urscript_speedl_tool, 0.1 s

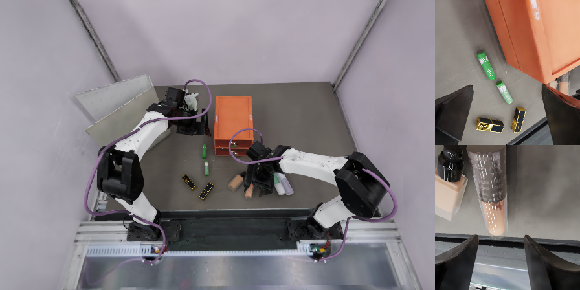R 113 880 303, -21 98 3, 95 21 -24, 57. L -99 769 514, 50 79 36, 86 -39 -33, 85. Camera 924, -3 86 51, 100 4 0

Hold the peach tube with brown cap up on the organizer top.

speedl(in_tool([0.002, -0.001, 0.030, 0.00, 0.00, 0.00]), a=5) # right
rq_move(85) # right
speedl(in_tool([0.000, 0.000, 0.000, 0.00, 0.00, 0.00]), a=5) # left
rq_move(0) # left
